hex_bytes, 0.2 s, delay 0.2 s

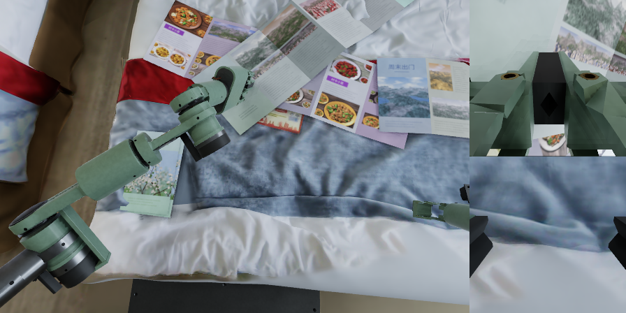R 396 652 70, 3 97 25, 100 -1 -9, 75. L -2 685 398, 30 79 54, 39 -62 69, 0. Camera 734, -5 96 28, 100 6 0

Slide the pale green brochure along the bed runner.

8008008008008008000007EA7E6814800800800FFF
